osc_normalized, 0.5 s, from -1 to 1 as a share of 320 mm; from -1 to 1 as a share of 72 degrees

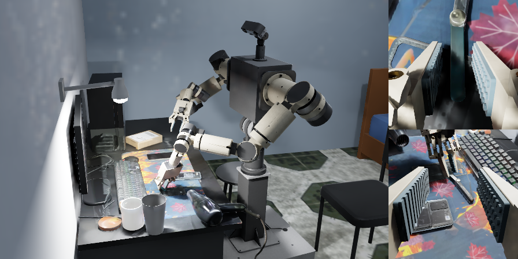R 409 -48 214, 50 73 -46, 85 -50 14, 36. L 538 143 26, 11 -57 -82, -98 -19 0, 23. Camera 948 1674 871, -32 -88 -34, -94 34 0

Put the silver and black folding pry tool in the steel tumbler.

[0.000, 0.000, 0.000, 0.000, 0.000, 0.000, 0.02, -0.001, 0.000, 0.009, 0.000, 0.000, 0.000, 0.84]
